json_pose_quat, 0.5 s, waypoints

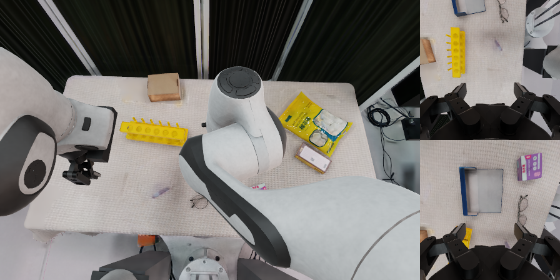R 419 -8 183, 0 4 -100, -98 -18 0, 85. L 338 258 311, 4 -1 -100, -100 -3 -4, 85. Camera 197 12 834, 35 1 -94, 8 -100 2
{"right": {"position": [0.419, -0.008, 0.183], "rotation": [0.015, -0.768, 0.640, 0.015], "gripper": 0.085}, "left": {"position": [0.338, 0.258, 0.311], "rotation": [0.010, -0.716, 0.698, -0.015], "gripper": 0.085}}

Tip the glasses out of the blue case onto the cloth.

{"right": {"position": [0.408, -0.021, 0.189], "rotation": [0.001, -0.762, 0.647, 0.000]}}
